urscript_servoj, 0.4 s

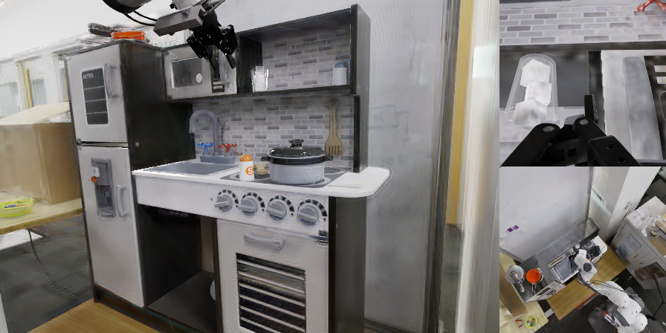R joints -5 19 9 -102 -14 160 14, 786 56 283, 64 1 -77, 0 100 1, 55. Camera 114 -472 145, 81 56 -16, 56 -83 -4
servoj([-0.0866, 0.3317, 0.1650, -1.7876, -0.2378, 2.7886, 0.2453])
rq_move(97)

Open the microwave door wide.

servoj([-0.0809, 0.3283, 0.1623, -1.7887, -0.2449, 2.7854, 0.2528])
rq_move(221)
